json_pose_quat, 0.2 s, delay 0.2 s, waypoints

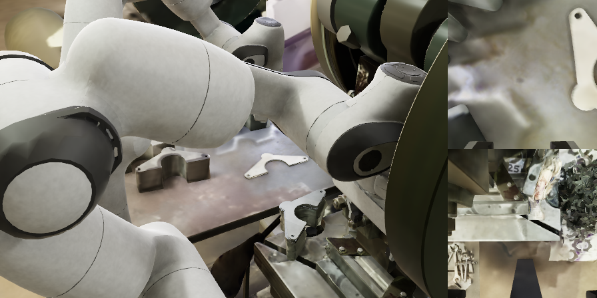R 334 -226 310, 1 1 -100, -2 -100 -1, 78. L 540 460 100, 2 4 -100, -60 -80 -4, 37. Camera -148 -672 906, 36 73 -58, 90 -45 -1
{"right": {"position": [0.334, -0.226, 0.310], "rotation": [0.004, -1.000, 0.008, -0.006], "gripper": 0.078}, "left": {"position": [0.540, 0.460, 0.100], "rotation": [0.021, -0.949, 0.316, -0.004], "gripper": 0.037}}

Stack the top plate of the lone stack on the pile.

{"left": {"position": [0.533, 0.528, 0.120], "rotation": [-0.002, -0.951, 0.308, 0.003], "gripper": 0.040}}
